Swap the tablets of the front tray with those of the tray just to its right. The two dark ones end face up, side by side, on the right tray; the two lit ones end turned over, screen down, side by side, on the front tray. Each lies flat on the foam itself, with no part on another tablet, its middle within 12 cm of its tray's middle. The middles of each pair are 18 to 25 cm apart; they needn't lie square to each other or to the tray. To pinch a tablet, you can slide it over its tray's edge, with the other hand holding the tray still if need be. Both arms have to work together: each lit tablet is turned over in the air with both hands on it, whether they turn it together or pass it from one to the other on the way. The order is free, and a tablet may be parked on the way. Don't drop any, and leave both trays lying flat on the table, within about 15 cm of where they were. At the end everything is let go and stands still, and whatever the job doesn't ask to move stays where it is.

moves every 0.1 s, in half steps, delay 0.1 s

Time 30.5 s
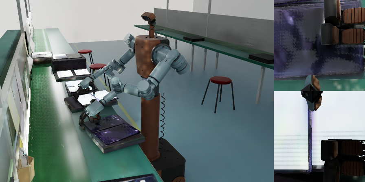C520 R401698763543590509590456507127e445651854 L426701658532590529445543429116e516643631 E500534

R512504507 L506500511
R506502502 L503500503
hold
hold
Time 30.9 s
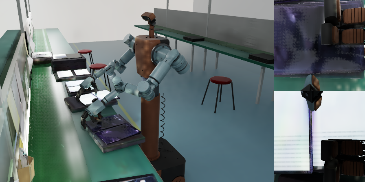C520 R403698764544590508589456507128e446652856 L427701659532590529444543429116e517643631 E500534

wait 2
R501498503 L498498499
R501494503 L495496496
R498474499 L489480485
R495456496 L484466476
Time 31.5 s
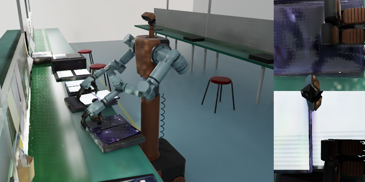C520 R403696765544589509589455507123e445650855 L427700659533589530445544429116e516642629 E500534

R470456483 L494446463500504500500
R444464473500498500506 L509430452500508500500
R441494474 L519466447499508502500
R449522477 L525508448499508502500
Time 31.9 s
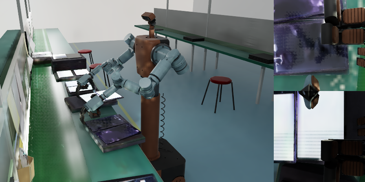C520 R394690761544589509589456507112e441648852 L427689651534590528440543433112e518638622 E500534

R478538491 L526534472
R506544502 L520542497
R527532513 L534530516
R537516520 L547514523
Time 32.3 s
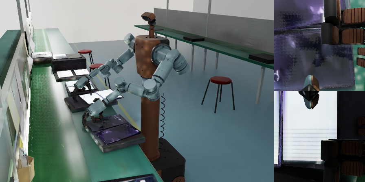C520 R393697760543590509590456508116e442649851 L434696648535590527439544433114e524639617 E500534

R545510523 L550506525
R546506525 L556502527
R545504523 L558502528
R541504521500500500494 L560502529
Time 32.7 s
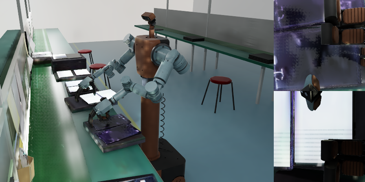C520 R402697765543590509590456508125e446651856 L445696654534590528439543433117e528642616 E500534

R525504512500500500494 L559502530
R513504505 L557502530
R506502502 L553502528
L548502526
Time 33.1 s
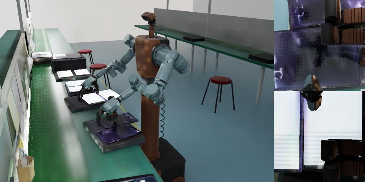C520 R406698766543590509589456508123e448652858 L456697660534590528439543433117e532645617 E500534

R501502503500500500506 L530502517
L514500508
L506500502
hold
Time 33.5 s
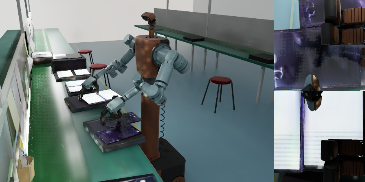C520 R406698766543590509590456508123e448652859 L461697662534590528439543433117e533646617 E500534

hold
hold
hold
hold
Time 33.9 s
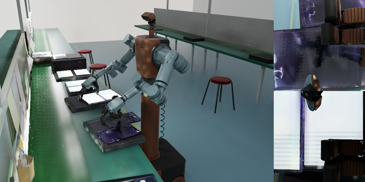C520 R406698766543590509589456508123e448652859 L461697662534590528439543433116e533646617 E500534

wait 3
R498498499 L497500497
R494498498 L495498496
R484482491 L484478491
R475466488 L472460484
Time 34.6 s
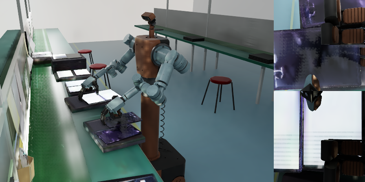C520 R404696765543590509589456508115e447652858 L460696662535589528440544434114e533644616 E500534

R488442508499510508500 L474450463
R502426531496520516500 L482446443
R528436570491536527500 L488464409500498500500
R543446602490552539500 L489486383
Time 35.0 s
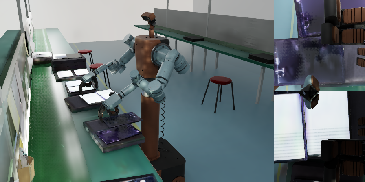C520 R404683774532595500595468493114e450653858 L456687651535589528439545435112e534636608 E500534

R556456611490556541500 L492496371499494502500
R558454612488556540500 L493498370
R561462605486556535500 L494502372
R563470595479554530500 L493502374498496499500
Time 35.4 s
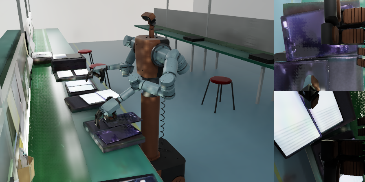C520 R415672798497599484588495453114e468662861 L455687624535589529440545433112e546627597 E500534

R574496558461548510500 L496522403
R583516525442542494500 L499542435
R587526510432538487500 L511548474
R589532504427536483500e632504495 L522544500
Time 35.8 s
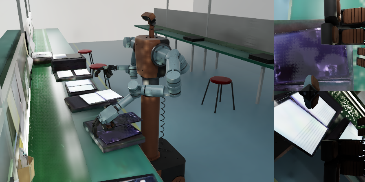C520 R432673806485584448568471433114e487666858 L455693609534590529442544432112e552624594 E500534

R589534504428536481500e645488505 L538528518
R593536505428536481500 L550512525
R592534503428536481500 L555506529
R591534505430534480500e609446536 L559504530
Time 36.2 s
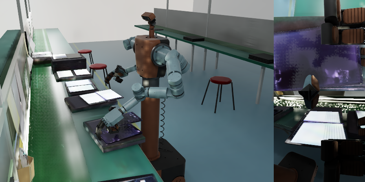C520 R450680807471545415544428447114e512662861 L463697614533590528441543432118e557625594 E500534

R585536502431532483500e592440544 L562502529
R580542504436532483500 L562502529
R541564495456524487500 L558502528
R504586489473518491500 L554502526
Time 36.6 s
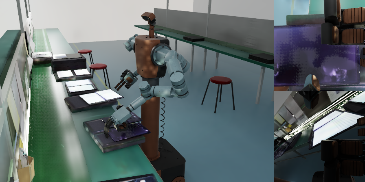C520 R465689807453506412525405480113e525654867 L474697621533590528440543432117e562624593 E500534

R477588487484514496500 L534502518
R467586487493510497500 L516502509
R476552490496506499500 L507500503
R489522496
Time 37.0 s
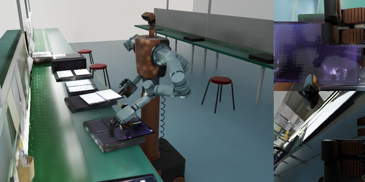C520 R460706804446501416521403485113e522657866 L479697624533590528440543433118e564624593 E500534

R494508498
hold
hold
hold
